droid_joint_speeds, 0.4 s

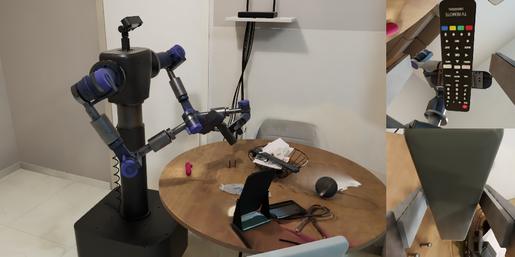R joints 120 -95 -102 -91 43 67 -84, 451 105 223, 31 85 -43, 74 7 67, 47. L joints 53 97 -125 -71 -67 109 -56, 489 181 173, -7 -100 -3, 72 -7 69, 70. Camera 937 -1678 887, -32 88 -34, 94 34 0

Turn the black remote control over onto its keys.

[0.42, 0.16, -0.36, 0.14, -0.03, 0.42, -0.36, 0.60, -0.26, -0.33, 0.63, -0.16, 0.40, 0.33, 0.05, 0.22]
